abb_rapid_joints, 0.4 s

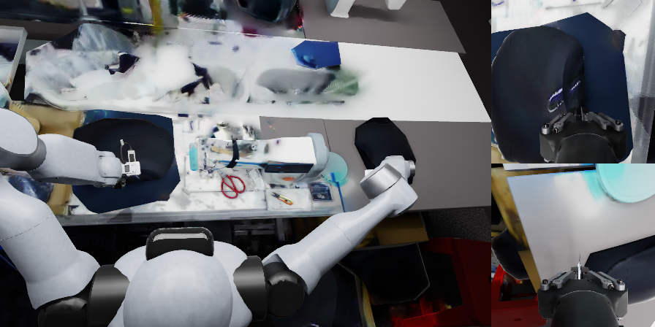R joints -123 -37 9 55 36 15 -25, 371 -847 58, 12 -43 -89, 99 -3 15, 6. L joints 109 69 -38 -119 -82 19 -4, 421 234 52, 27 3 -96, -96 -11 -27, 10. Camera 0 -11 1137, 40 -19 -90, -8 -98 18
T_ROB_R: MoveAbsJ [-123.3,-37.1,8.8,55.4,36.2,15.1,-25.2], vmax, fine, tool0;
T_ROB_R: g_MoveTo 5.7;
T_ROB_L: MoveAbsJ [109.2,69.3,-38.2,-119.3,-82.1,19.0,-4.0], vmax, fine, tool0;
T_ROB_L: g_MoveTo 9.8;

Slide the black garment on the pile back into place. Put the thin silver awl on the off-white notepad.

T_ROB_R: MoveAbsJ [-107.9,-42.8,-0.8,78.8,36.4,3.2,-17.1], vmax, fine, tool0;
T_ROB_R: g_MoveTo 0.0;
T_ROB_L: g_MoveTo 0.0;
